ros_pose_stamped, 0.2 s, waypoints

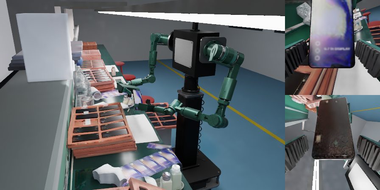R 352 -101 270, -15 99 -2, -95 -15 -29, 80. L 351 6 214, 31 -93 -20, -91 -23 -36, 76. Camera 840 1415 841, -32 -88 -34, -94 34 0
right_pose: {position: {x: 0.3523, y: -0.1014, z: 0.2703}, orientation: {x: -0.603, y: 0.383, z: 0.458, w: 0.529}}
right_gripper: {position: 0.0800}
left_pose: {position: {x: 0.3505, y: 0.0061, z: 0.2138}, orientation: {x: 0.532, y: -0.560, z: 0.574, w: 0.270}}
left_gripper: {position: 0.0756}

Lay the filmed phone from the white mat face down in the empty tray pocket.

right_pose: {position: {x: 0.3527, y: -0.0994, z: 0.2714}, orientation: {x: -0.616, y: 0.366, z: 0.457, w: 0.527}}
left_pose: {position: {x: 0.3506, y: 0.0062, z: 0.2137}, orientation: {x: 0.533, y: -0.560, z: 0.574, w: 0.270}}
left_gripper: {position: 0.0600}
